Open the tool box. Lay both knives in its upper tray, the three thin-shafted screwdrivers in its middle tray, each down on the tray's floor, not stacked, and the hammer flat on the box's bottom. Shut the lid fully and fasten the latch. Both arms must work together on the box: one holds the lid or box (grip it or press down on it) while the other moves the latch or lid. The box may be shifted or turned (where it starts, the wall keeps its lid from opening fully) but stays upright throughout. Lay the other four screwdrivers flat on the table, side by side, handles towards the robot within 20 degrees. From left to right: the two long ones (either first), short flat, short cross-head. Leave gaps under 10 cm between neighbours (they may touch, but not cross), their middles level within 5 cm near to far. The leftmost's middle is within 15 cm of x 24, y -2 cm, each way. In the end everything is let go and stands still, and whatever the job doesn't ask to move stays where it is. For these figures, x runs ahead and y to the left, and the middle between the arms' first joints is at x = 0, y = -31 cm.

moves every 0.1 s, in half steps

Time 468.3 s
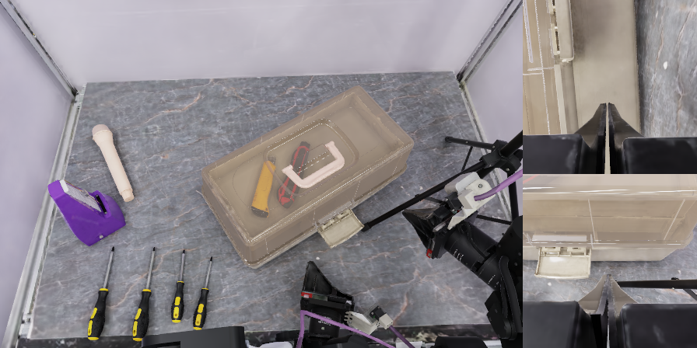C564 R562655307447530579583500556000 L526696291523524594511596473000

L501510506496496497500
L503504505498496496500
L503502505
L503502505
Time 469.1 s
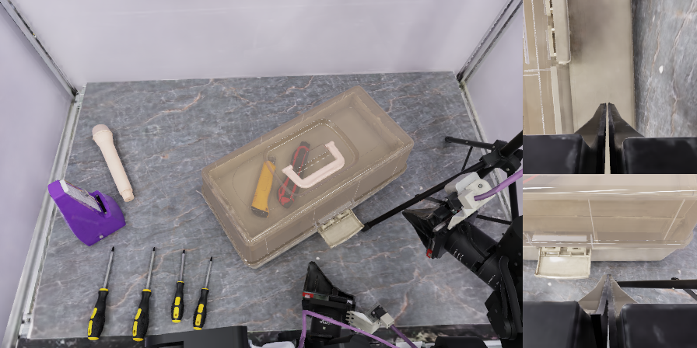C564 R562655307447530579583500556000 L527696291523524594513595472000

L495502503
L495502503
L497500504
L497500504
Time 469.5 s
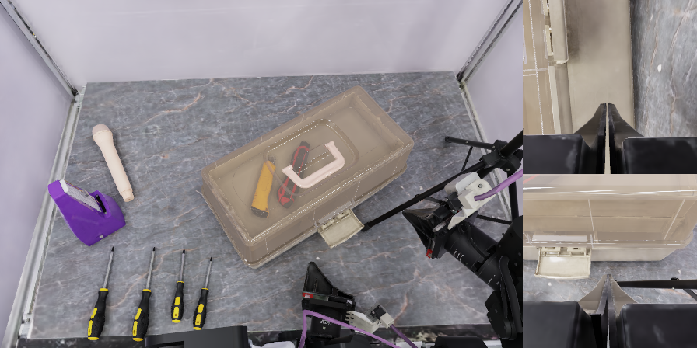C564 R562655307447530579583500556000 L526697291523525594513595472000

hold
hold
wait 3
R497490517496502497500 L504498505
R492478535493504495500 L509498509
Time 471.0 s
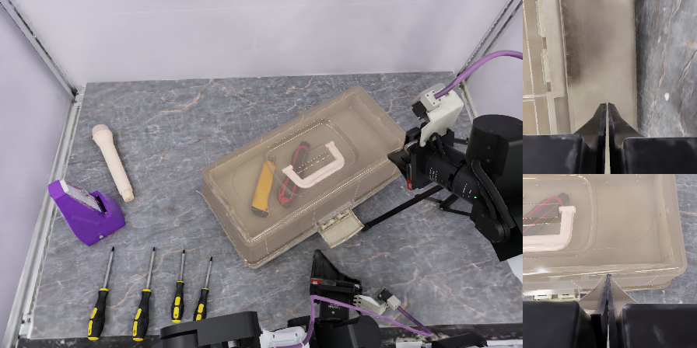C564 R554642331456547576586500550000 L531697299520524595514595473000

R470536559480510492500 L539498526497506499500
R468540564482510491500 L535500523499506503500
R476540556486510493500 L533502518500508504500
R479534543491508495500 L531502514498508505500
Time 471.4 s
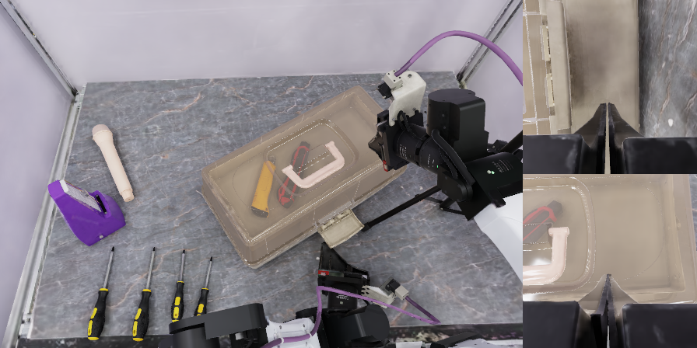C564 R548649340459557571587501549000 L535697302519524595514595473000

R490532525496506497500 L529496510499508503500
R497528512500506500500 L529488510501506502500
R499528507504506500500 L522474505504506505500
R500540504503506501500 L518462500508508507500
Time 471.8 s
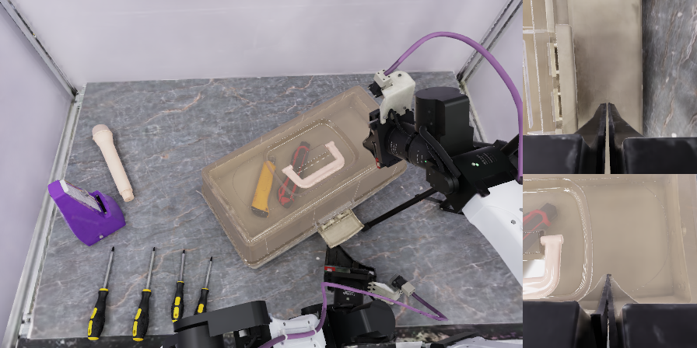C564 R547653343460558571588501548000 L538696304520523595514595474000

R500542500 L513452496509508509500
R501534497 L512440492511506508500
R503536492 L512430488511506504500
R503536488495504498500 L512420483513504500500
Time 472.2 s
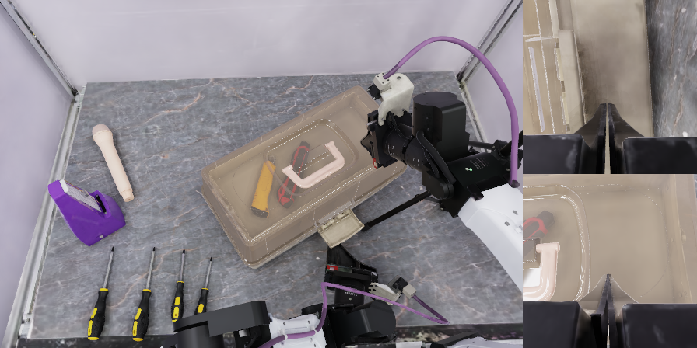C564 R547653345460554574588500548000 L538694304520523595505597476000

R504536485492504497500 L510412484512504497500
R506536484489504496500 L510408484512504492500
R505536482489504496500 L508416485509504491500
R505536482489504496500 L506428488506502490500
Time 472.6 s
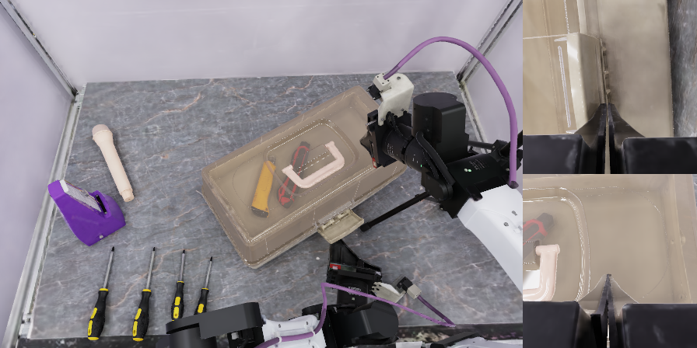C564 R547653345460553575588500548000 L538688304520520596504598479000

R505536482489504496500 L501440493505502491500
R506534484488502497500 L498446496505502491500
R506534484486500498500 L493448503505502493500
R506534484485500496500 L490450507504502494500
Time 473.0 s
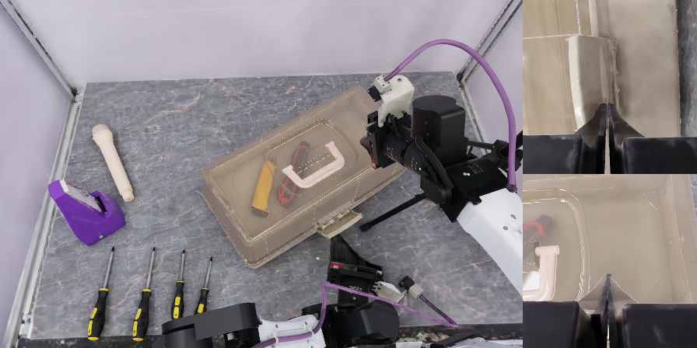C564 R547653345461552576589499547000 L538685304521519596505598480000

R506534484485500496500 L487454511504504494500
R506534484485500496500 L485460514504504494500
R506532484487500495500 L483464515504502494500
R506532484488500497500 L481466520504502494500
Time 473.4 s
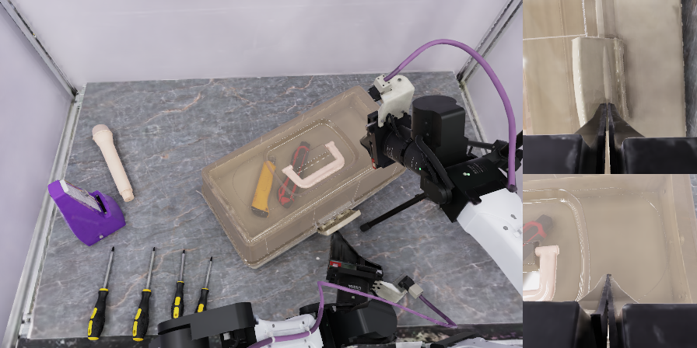C564 R547653345461552576589499546000 L538684304522518596505598480000

R504532485488500497500 L478466524504500494500
R504532485488500497500 L478466524502500495500
R504532485485500496500 L477464526503498492500
R504532485485500496500 L474464525503498492500
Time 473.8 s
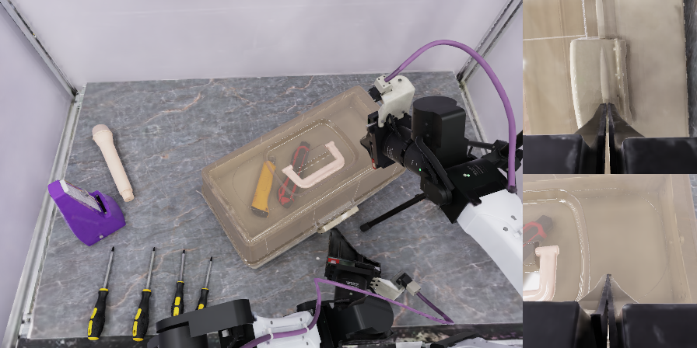C564 R547653345461551576589499546000 L537684307523518596505598480000

R506532484485500496500 L477466522504498494500
R504532485487500495500 L485470510
R505532487487500495500 L486470507
R504532485487498495500 L486472507
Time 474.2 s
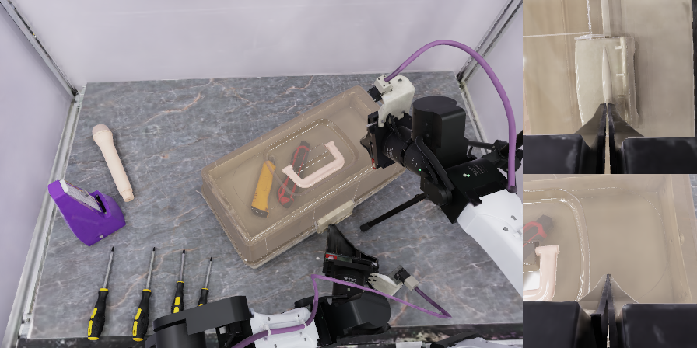C564 R547653345461551576589499546000 L537684308523518596506598480000

R504532485487498495500 L486472507
R504532485485498496500 L488472508
R504532485487498495500 L490478507
R504532485487498495500 L491486509
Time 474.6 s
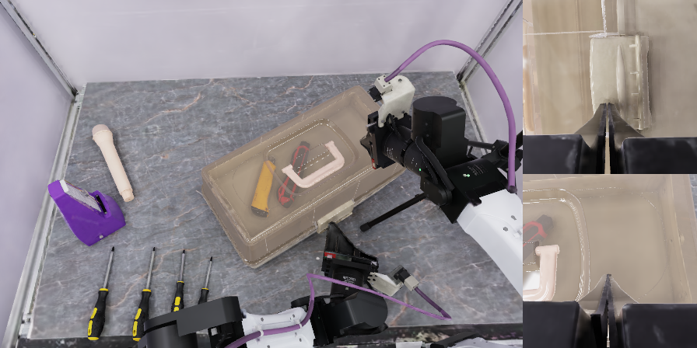C564 R547653345461551576589499546000 L536680308525517595508598481000

R505532487487500495500 L492498506
R505532487487500495500 L492504506
R504530485487498495500 L491504504
R504522485487498495500 L493502495
R505512487487500495500 L493498486
R505490487487500495500 L494494463499496503514
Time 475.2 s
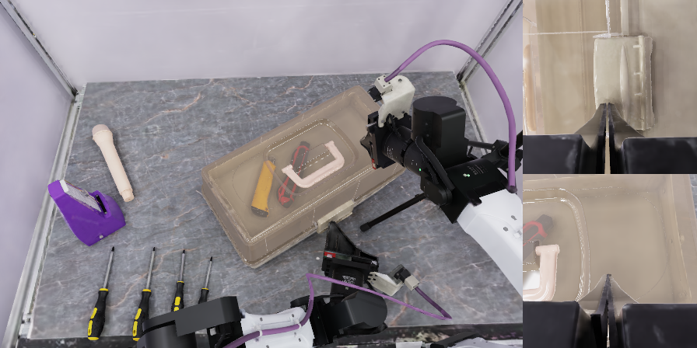C564 R547653345461552576589499546000 L536680308525516596508598481000

R505466487487498495500 L495488438499496503506
R504442489490500498514 L496484427498496501512
R504418494497500499506 L503484419
R508402489508500503511 L512494419493504499524
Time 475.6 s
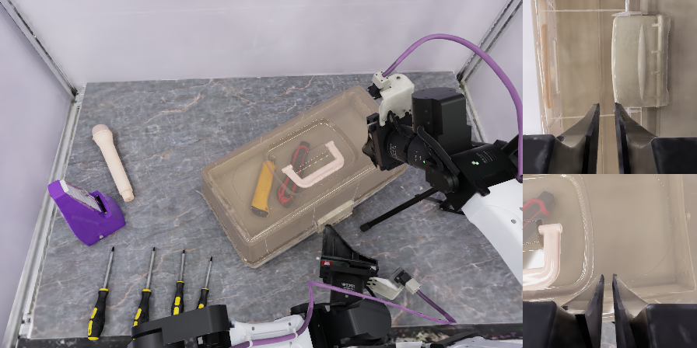C564 R548652340463563568589502546007 L533675303519515597510598483014

R513390489520498508500 L513502425492508502518
R519394480528500511523 L513506434490508503528
R526394475533500513517 L514502440491508500516
R521392479537498513513 L516504446493508499512
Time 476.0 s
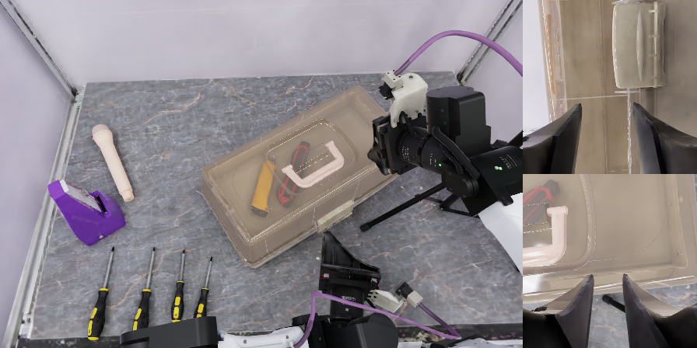C564 R551647335464563569589502545027 L531673298518517597509598481044

R518406482536498514517 L521504452493508499507
R512420492532496511516 L524504457495508498505
R510432497529496510511 L526502461495510498500
R506428504529496510500 L528498462496510495500
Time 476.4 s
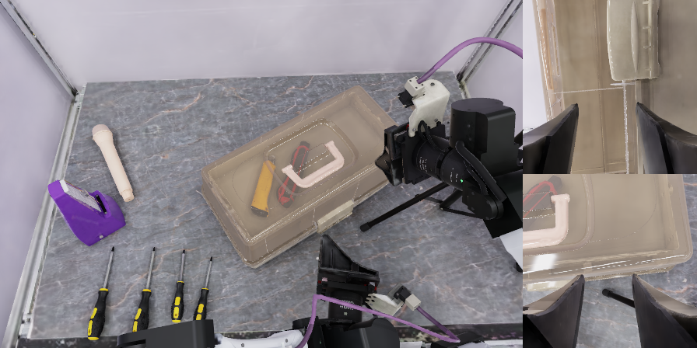C564 R554643330463560571590503544044 L530674296517519597508598480050

R506426504529494510500 L530494461497510495500
R502424508530494508500 L530494461497510495500
R503428505530494508506 L531494463497510495500
R502430504530494508506 L531494463497510495500
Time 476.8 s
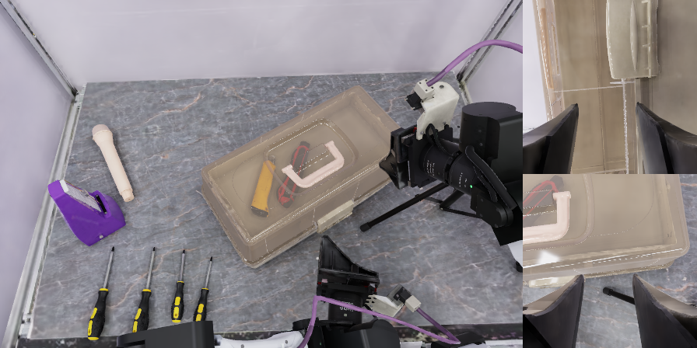C564 R555642328462558572589504544047 L530674296517519597508598480050

R504430503530494508505 L532494465497510495500
R503428510529496506500 L532494465497510493500
R500430513529496506500 L527496469497510495500
R497434517527496505500 L516502481496506497500
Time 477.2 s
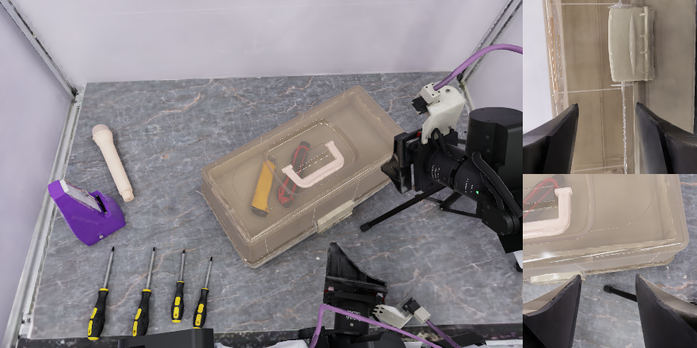C564 R556641326461557573590504544049 L534673292521519596510597479050

R498434519527494505500 L505506496
R498434519527494505500 L501506502
R496434520529496504500 L504502503
R496434520529496504500 L504502503
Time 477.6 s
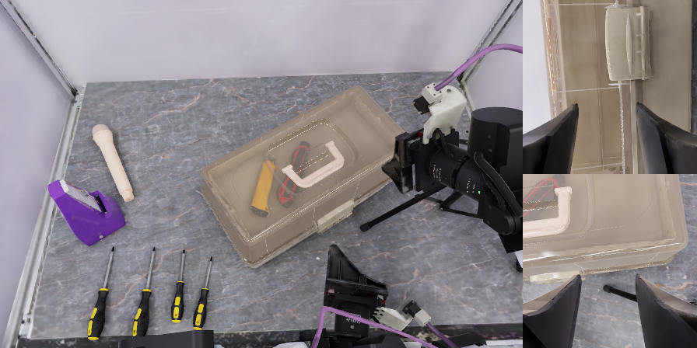C564 R556641326461556573589504545049 L534673291521520596510597478050

R496436520527496505500 L504502503
R495446518522496505500 L503502501
R496464515515498504500
R498488510507500501500
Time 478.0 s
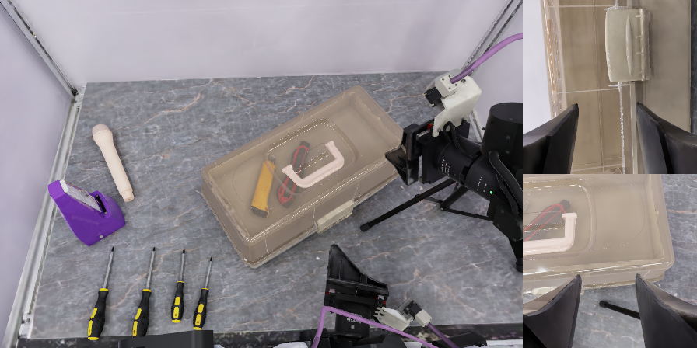C564 R556633328458547578588501547049 L534673291522520596510597478050

R500502504
R500508500
R500510500
R501510497
R502510499
R502510499
R502510499
R502510499
R502510499
R502510499
R502510499
R502510499
R502510499
